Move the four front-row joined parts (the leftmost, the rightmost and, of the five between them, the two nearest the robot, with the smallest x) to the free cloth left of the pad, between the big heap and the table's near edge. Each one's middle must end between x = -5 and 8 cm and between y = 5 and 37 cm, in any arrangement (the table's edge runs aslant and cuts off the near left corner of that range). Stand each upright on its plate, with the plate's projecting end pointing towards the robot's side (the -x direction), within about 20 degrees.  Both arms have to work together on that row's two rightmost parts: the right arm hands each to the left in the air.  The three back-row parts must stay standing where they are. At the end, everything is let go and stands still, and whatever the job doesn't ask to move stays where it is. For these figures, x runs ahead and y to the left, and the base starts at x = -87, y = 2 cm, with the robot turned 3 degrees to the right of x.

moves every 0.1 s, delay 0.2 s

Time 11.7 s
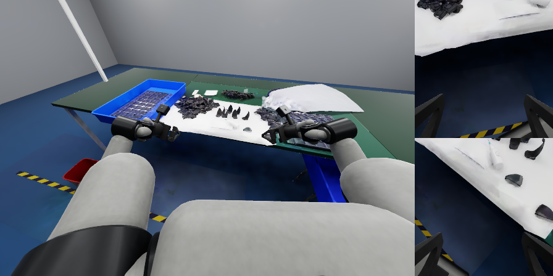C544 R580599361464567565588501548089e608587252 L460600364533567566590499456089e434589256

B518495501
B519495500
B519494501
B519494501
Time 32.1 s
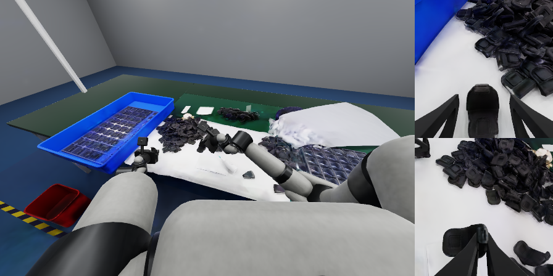C544 R492619362442563552551479583008e580593280 L421638363503548588600501496057e435602237

L532489487502506499500
L535492492502507498500
L522494495502505499500
L522493496502505499500
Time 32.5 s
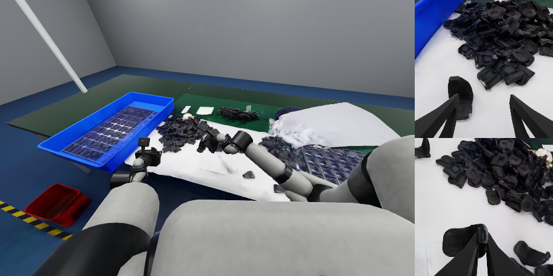C544 R492619362442563552551479583008e580593280 L432632356511546588599500488057e436602228

L530492495503506499500
L540490494504508499500
L523494496502505500500
L521495496502505500500
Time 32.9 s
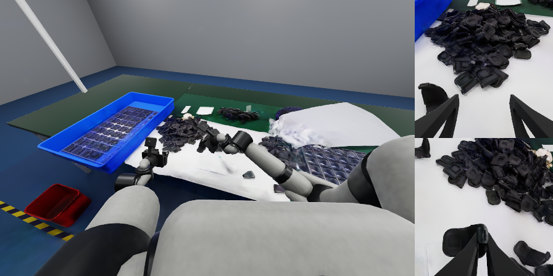C544 R492619362442563552551479583008e580593280 L444628354519541589598499480057e436601225

L529492495503506500500e493493496
L539491494503508499500e492492496
L522495496502504499500
L521495496502504499500
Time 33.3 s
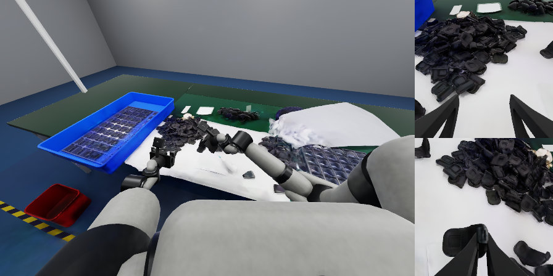C544 R492619362442563552551479583008e580593280 L455625352527538588596499471057e435600224

L528494495503505500500
L538492494504508499500
L521495496503504500500e488491502
L519496496502504500506e486490504
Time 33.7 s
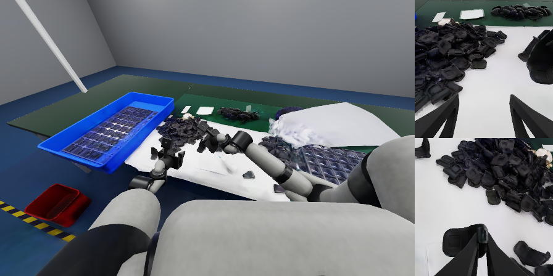C544 R492619362442563552551479583008e580593280 L466623351535534587593499464057e434599224

L523496496502505500506
L526495496503505499500
L518493499503503500500
L514493500503503500500e489493508
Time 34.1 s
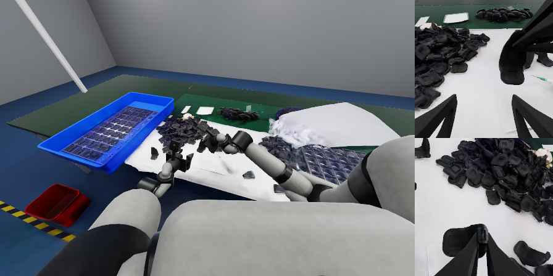C544 R492619362442563552551479583008e580593280 L475624348540532586591499458062e431597225

L511493500503502501500e488492509
L509495500502502501500
L508497500
L507496501501501500500
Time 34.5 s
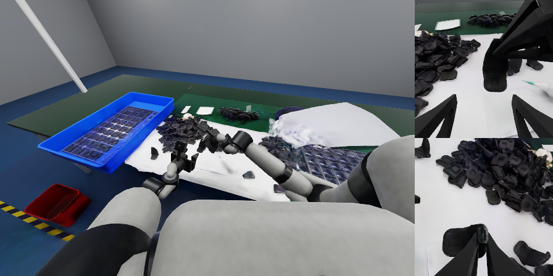C544 R492619362442563552551479583008e580593280 L481622347544530585589500454062e429596227

L506495501501501500500
L506495501502501500500e492494507
L506495500e491493507
L502497500
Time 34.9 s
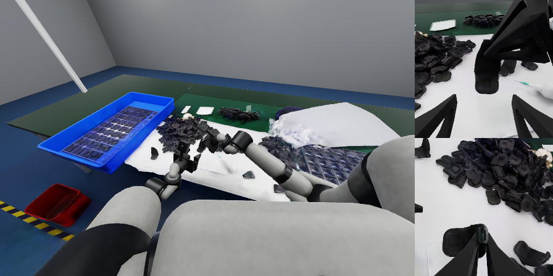C544 R492619362442563552551479583008e580593280 L484621347545528584588500453062e428596228

L500498501
L500498501
L500498501
L499498501
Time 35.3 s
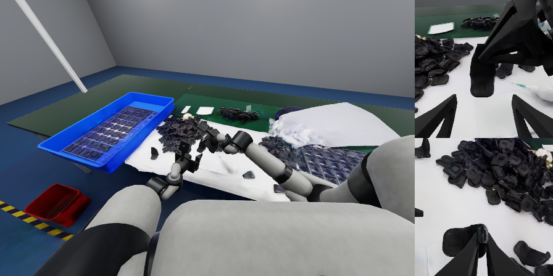C544 R492619362442563552551479583008e580593280 L485621347546528584588500452062e427595229

L499497501
L499498501
hold
hold
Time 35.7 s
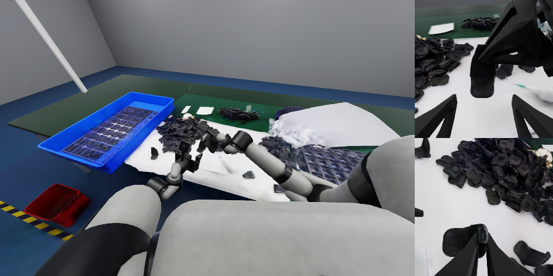C544 R492619362442563552551479583008e580593280 L485621347546528585588500452062e426595230

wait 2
L503502508499501500500
L506504515498502500500
L508505522498502501500
L509505522
L507503516499501501500
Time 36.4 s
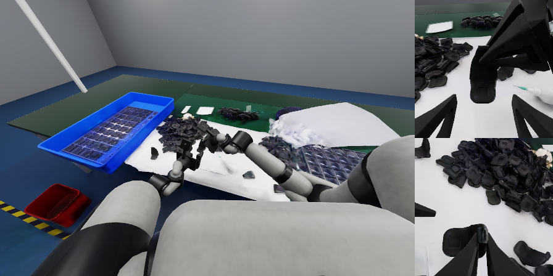C544 R492619362442563552551479583008e580593280 L486623352547529583587499451062e427596234

L506503513
L507504511
L507504510
L506502508
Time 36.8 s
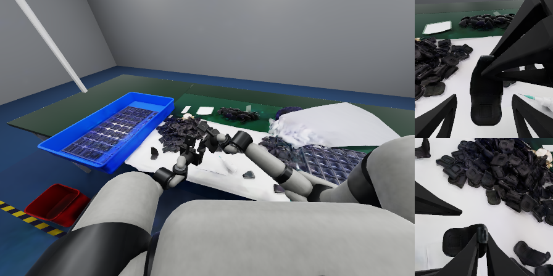C544 R492619362442563552551479583008e580593280 L489624358547530583587500451062e429598240

L505502506
L505503505e501499508
L505504505e501499508
L504502507
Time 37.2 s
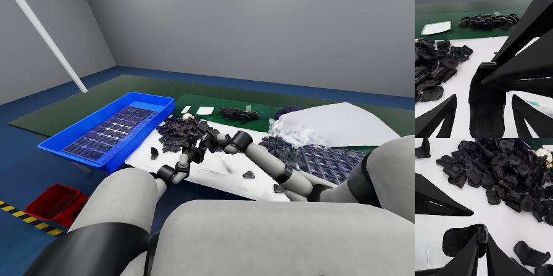C544 R492619362442563552551479583008e580593280 L491625360547530583587500451062e431599244

L502501506
L502499503
hold
L501499500499501500460
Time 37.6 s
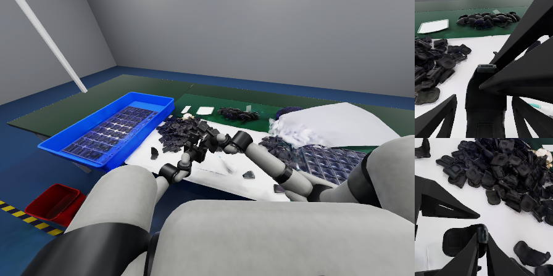C544 R492619362442563552551479583008e580593280 L492626362547531583587500451062e431599246

L501500500499501500460
L501500500500500500460
L500500500500500500460
L499500500500500500460
